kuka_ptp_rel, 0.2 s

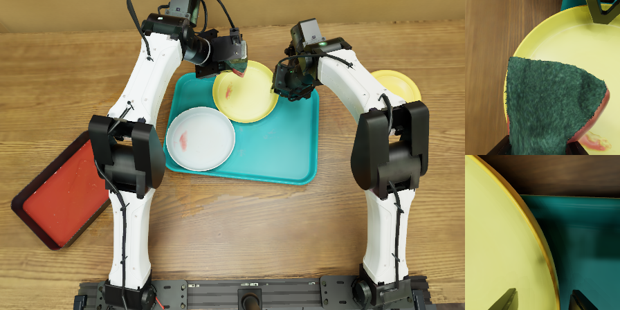R joints 12 136 111 -49 -17 26, 506 -87 45, 21 34 -92, -13 -92 -37, 24. L joints -12 141 133 -57 30 74, 539 45 131, 24 -58 -78, -96 -1 -29, 29. Camera 66 35 788, 33 1 -94, -2 -100 -1

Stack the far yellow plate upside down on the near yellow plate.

R: PTP_REL {A1 0.03, A2 -0.05, A3 -0.25, A4 0.10, A5 0.06, A6 0.20}
R: GRIP(24.4)
L: PTP_REL {A1 0.02, A2 0.17, A3 0.20, A4 -0.18, A5 0.02, A6 0.03}
L: GRIP(0.0)
